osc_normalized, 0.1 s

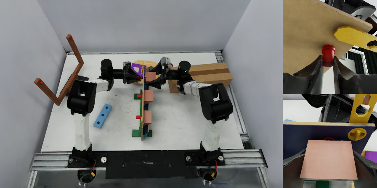R 398 -26 184, 4 100 2, 100 -4 0, 64. L 398 31 188, -5 -100 -2, 42 -4 91, 16. Camera -161 5 959, 51 1 -86, -1 -100 -2

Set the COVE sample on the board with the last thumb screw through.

[-0.007, 0.010, -0.006, -0.002, 0.006, 0.007, 0.49, -0.002, -0.004, -0.013, -0.004, -0.236, -0.001, 1.00]
